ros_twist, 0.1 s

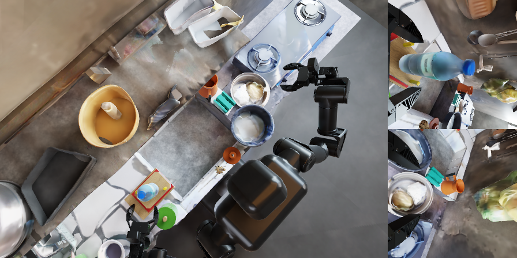R 262 -545 411, 70 40 -59, 48 -88 -3, 94. L 307 367 365, 59 -68 -43, -76 -65 0, 94. Camera 245 97 1472, 13 -13 -98, -71 -70 0

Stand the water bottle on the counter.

right_twist: {linear: {x: 0.000, y: 0.000, z: 0.000}, angular: {x: 0.00, y: 0.00, z: 0.00}}
right_gripper: {position: 0.094}
left_twist: {linear: {x: 0.075, y: -0.087, z: -0.057}, angular: {x: 0.00, y: 0.00, z: 0.00}}
left_gripper: {position: 0.094}
